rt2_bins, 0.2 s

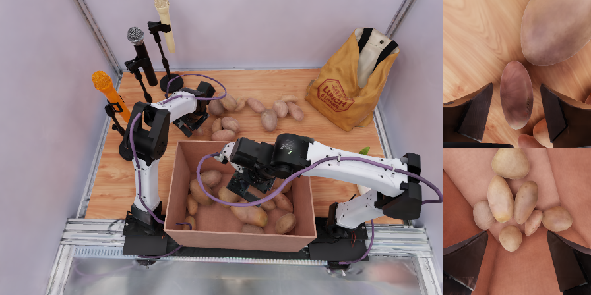R 78 -41 204, 17 30 -94, 89 -45 1, 91. L 394 199 24, 30 40 -87, 81 -58 0, 71. Camera -200 15 947, 48 6 -88, 3 -100 -5

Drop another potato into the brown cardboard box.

0 128 127 128 127 128 128 0 128 128 128 128 128 128 60
